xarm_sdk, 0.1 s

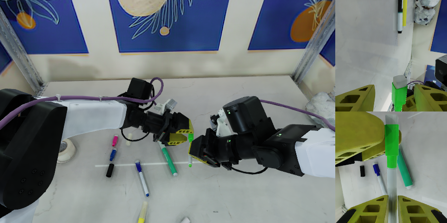R 317 -40 96, 33 65 -69, -10 -70 -71, 8. L 384 -34 91, -11 -91 -40, -2 -40 92, 38. Camera 40 38 560, 68 -3 -73, -4 -100 0
right.set_servo_cartesian([316.9, -40.0, 96.4, -134.1, -9.7, -17.6])
right.set_gripper_position(74)
left.set_servo_cartesian([383.8, -33.7, 91.4, 113.3, 1.3, -6.6])
left.set_gripper_position(349)

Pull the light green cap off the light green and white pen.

right.set_servo_cartesian([316.7, -39.6, 95.7, -134.2, -9.8, -17.5])
right.set_gripper_position(0)
left.set_servo_cartesian([379.5, -44.0, 90.5, 112.5, 1.4, -6.4])
left.set_gripper_position(356)
